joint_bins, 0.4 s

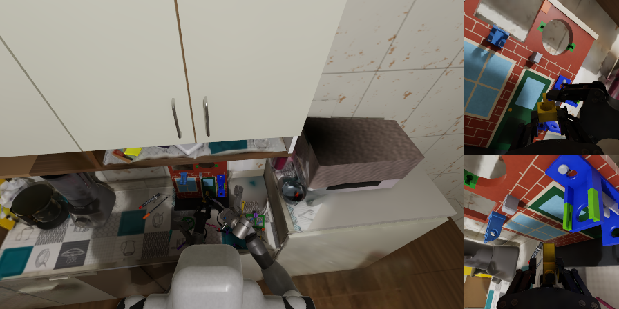R joints 13 12 -33 -107 84 23 -33, 501 60 195, 72 62 -31, 14 -57 -81, 28. L joints 11 10 27 -98 -33 -30 4, 476 76 179, 94 -17 29, -30 -81 50, 28. Camera -78 -32 1231, 63 -2 -77, -1 -100 2

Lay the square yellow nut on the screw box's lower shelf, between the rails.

115 139 134 106 134 131 122 99 128 128 128 128 128 128 128 0
